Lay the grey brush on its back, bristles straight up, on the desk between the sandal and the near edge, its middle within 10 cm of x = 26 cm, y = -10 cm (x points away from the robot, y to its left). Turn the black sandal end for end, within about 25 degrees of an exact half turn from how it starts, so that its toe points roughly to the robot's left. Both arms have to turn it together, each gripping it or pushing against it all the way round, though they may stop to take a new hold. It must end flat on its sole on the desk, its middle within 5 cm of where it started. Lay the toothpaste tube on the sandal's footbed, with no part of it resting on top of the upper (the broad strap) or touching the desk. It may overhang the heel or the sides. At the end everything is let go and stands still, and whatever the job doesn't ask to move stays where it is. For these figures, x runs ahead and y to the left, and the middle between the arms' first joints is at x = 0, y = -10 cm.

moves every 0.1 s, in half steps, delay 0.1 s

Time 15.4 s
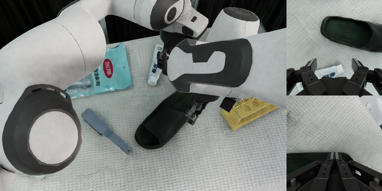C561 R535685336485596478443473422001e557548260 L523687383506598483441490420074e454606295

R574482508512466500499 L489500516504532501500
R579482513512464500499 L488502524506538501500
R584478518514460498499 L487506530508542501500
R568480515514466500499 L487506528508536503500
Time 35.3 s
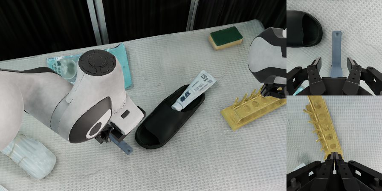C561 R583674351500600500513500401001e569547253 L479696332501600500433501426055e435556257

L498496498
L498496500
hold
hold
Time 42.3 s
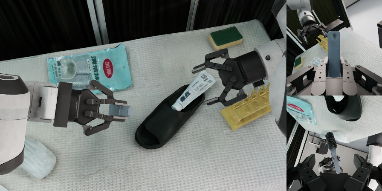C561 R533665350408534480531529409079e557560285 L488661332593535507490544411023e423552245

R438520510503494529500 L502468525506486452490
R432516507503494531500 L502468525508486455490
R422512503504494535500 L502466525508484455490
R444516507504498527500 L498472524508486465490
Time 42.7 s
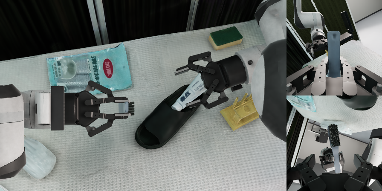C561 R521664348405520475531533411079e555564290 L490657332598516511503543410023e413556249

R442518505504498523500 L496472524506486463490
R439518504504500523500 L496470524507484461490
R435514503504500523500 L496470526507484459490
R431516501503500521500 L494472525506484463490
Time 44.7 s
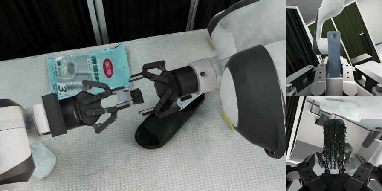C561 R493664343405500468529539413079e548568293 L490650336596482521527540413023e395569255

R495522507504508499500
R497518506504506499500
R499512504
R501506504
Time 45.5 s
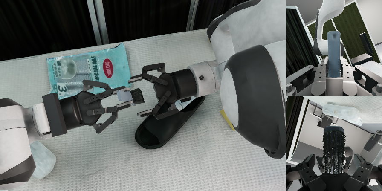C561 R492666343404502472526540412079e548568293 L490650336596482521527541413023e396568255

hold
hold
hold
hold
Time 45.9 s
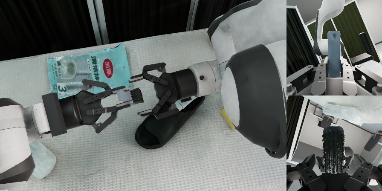C561 R492666343404502472526540412079e548568293 L490650336596482521527541413023e396568255

L502504498
hold
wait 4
R500500500500500500460
R500500500500500500460
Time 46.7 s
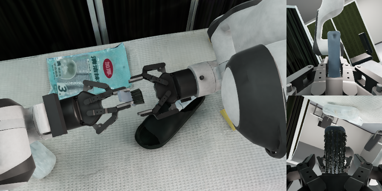C561 R492666343404502472526540412077e548568293 L491650335596483521526541413023e396568255

R500500500500500500460
R500500500500500500460
R500500500500500500460
R500500500500500500460
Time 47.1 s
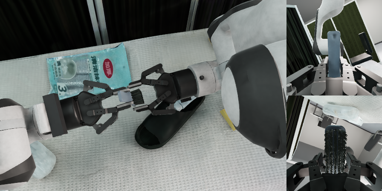C561 R492666343404502472526540412041e548568293 L491650336596483521526540412023e396568255

R500500500500500500460
R500500500500500500464
R500500500500500500464
R500500500500500500464
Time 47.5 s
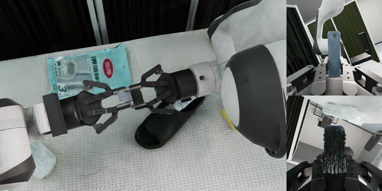C561 R492666343404502472526540412036e548568293 L490650336596483521527540412023e396568255

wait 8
L500498500500502498539
L498498500500502498539
L492500499500502498538
L486500498500500498529
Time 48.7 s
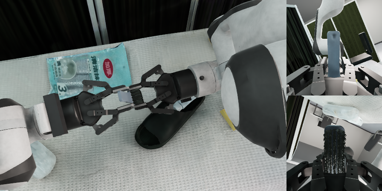C561 R492667343404502472526540412036e548568293 L491651336596483521526540412041e396568255

R502498502 L463504494500500498521
R504498503 L445506487500502498512
R512498504 L422506481
R521498506 L404506478
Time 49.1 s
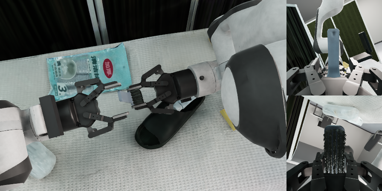C561 R492667343404502472526540412036e548568293 L487652335596483521526540412062e395568254

R524498504 L414502480
R529500497499500492490 L413500477
R533500487500500486490 L413498475
R531500483501498484490 L423496477
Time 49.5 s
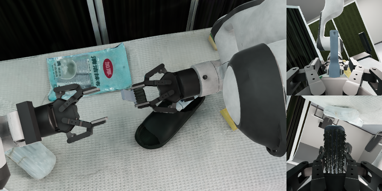C561 R495667345404503473526540412036e549568293 L474654333596482522527540412062e392569251

R526498466501500472490 L425492477
R521496449503504460490 L427488478
R516492430503506448490 L444488481
R510484416503506444490 L460488483
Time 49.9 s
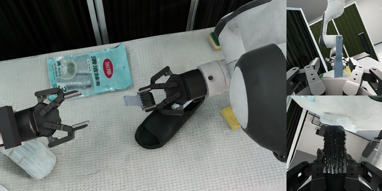C561 R499671342405520474531537413036e551563286 L462655331596481522528540413062e390569248

R509478410504508442490 L478488486
R509478406503508444490 L490488488
R514480405503510444490 L494490489
R518484406503510444490 L494490489
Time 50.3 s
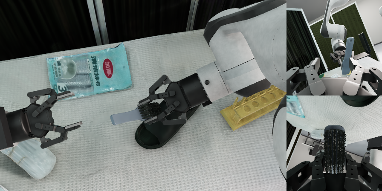C561 R500671334413544477539530413036e554553271 L460654330596481522528540413062e389569247

R517486408503510444490 L493492491
R515488409505510444490 L493494493
R515494411507510444490 L497498495
R516502414507512444490
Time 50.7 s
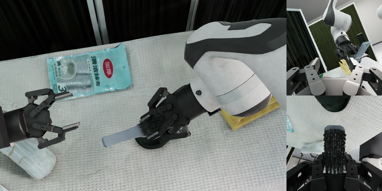C561 R502672322431570480544518412036e562546250 L459653329596482520526540412062e390568246

R518520416509512445490 L503500496
R522536418509512445490 L505500497
R523554423509510447490 L503500496
R522566427509510447490
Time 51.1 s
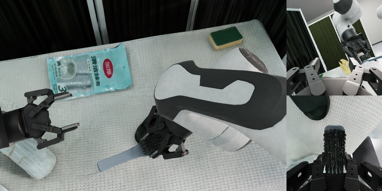C561 R503676312450585484545510411036e565545239 L459653329596482520526540412062e390568246

R519550446509508461490
R517558458508508467490
R515564468507508473490
R514566476506508475490
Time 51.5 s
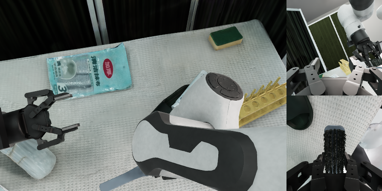C561 R505685303469594488543503410036e562545238 L459653329596482520526540412062e390568246

R511570482504504478490
R508564489503504484490
R505558495504504488490
R502548498503504492490
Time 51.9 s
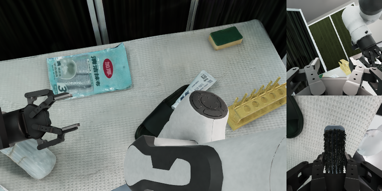C561 R506694300476596489543500410036e557546243 L459653329596482520526540412062e390568246

R498540500503502494490
R495528503
R495524505
R493522507
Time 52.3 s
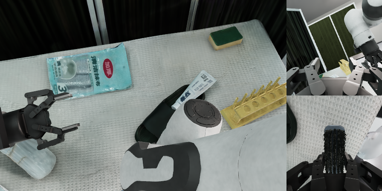C561 R507699299479597489542499409036e552546248 L459653329596482520526540412062e390568246

R495522507
R495524505
R495522505
R495516505
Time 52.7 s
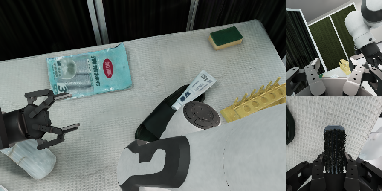C561 R507702299479597489542499409036e550547251 L459653329596482520526540412062e390568246

R495510505
R495506507
R495502505
R495502505
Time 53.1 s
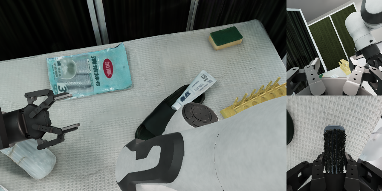C561 R507703299479597489542498409036e548548253 L459653329596482520526540412062e390568246

R495502503
hold
hold
hold
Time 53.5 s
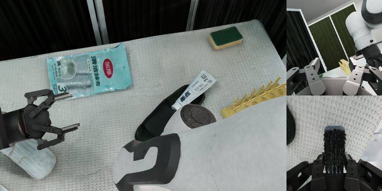C561 R506703300479597490542500409036e548548253 L459653329596482520526540412062e390568246

hold
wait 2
R502510500
R502520500
R500528500
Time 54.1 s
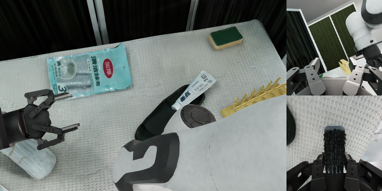C561 R506704300479597490542500409036e547548254 L459653329596482520526540412062e390568246

R500530500
R498528500
R498526502
R498524502
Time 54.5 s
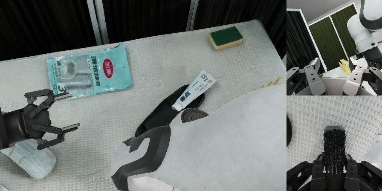C561 R507708300479597490542500409036e543550258 L459653329596482520526540412062e390568246

R497522504
R497516504
R497510504
R497504504
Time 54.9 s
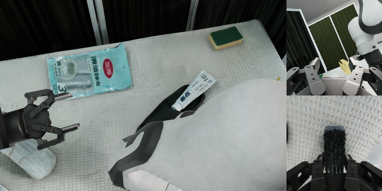C561 R507711300479597490542500409036e541551261 L459653329596482520526540412062e390568246

hold
hold
hold
R500500502500502500524
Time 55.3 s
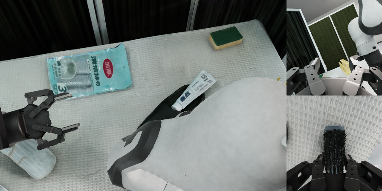C561 R506711300479597490542500409036e540552261 L459653329596482520526540412062e390568246

R500500502500502500524
R502496500500500500524
R502492500500500500518
R502470500500500500509
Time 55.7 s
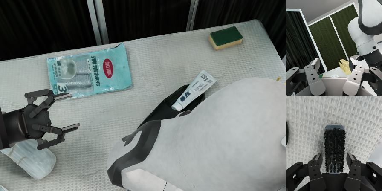C561 R506711300479597490542500409059e541551261 L459653329596482520526540412062e390568246

R502450500
R502410498
R508378491
R513354482497504504500
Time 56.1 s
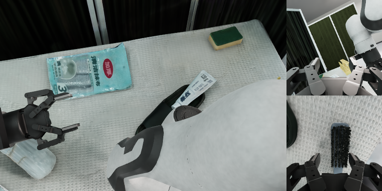C561 R504706303480598491543501410060e545550256 L459653329596482520526540412062e390568246

R520342477497504504500
R527360474
R531386473
R531430471
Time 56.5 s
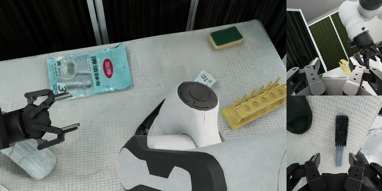C561 R503683304477597491543502410060e560545237 L459653329596482520526540412062e390568246

R531466473497504493500
R529490474497504493500
R528500478495502493500
R526502480495502493500
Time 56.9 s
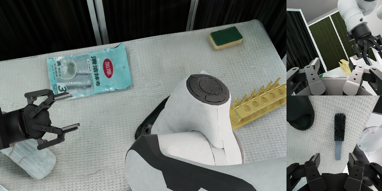C561 R503679302476597492542503409060e566546229 L459653329596482520526540412062e390568246

R523500482495502493500
R519498485497502493500
R512496490
R507496495
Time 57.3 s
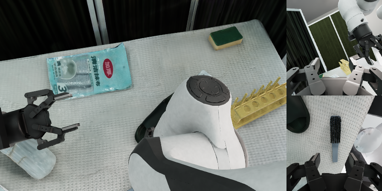C561 R506680301479597490542500409060e566546228 L459653329596482520526540412062e390568246

R502498498
hold
hold
hold
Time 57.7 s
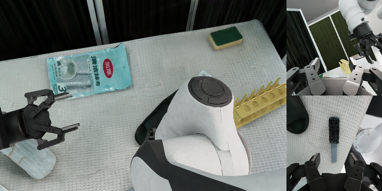C561 R507679300479597490541500409060e567546226 L459653329596482520526540412062e390568246

hold
hold
hold
hold
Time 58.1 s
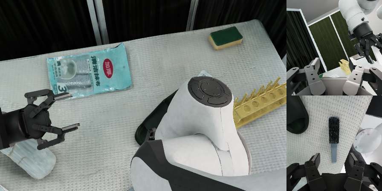C561 R507679300479597490541500409060e567546226 L459653329596482520526540412062e390568246

hold
hold
hold
hold
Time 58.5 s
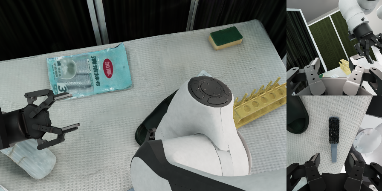C561 R507679300479597490541500409060e567546226 L459653329596482520526540412062e390568246

hold
hold
hold
hold
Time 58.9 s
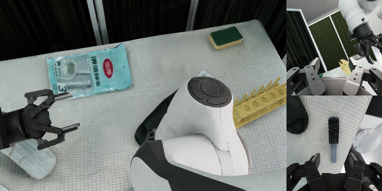C561 R507679300479597490541500409060e567546227 L459653329596482520526540412062e390568246

done
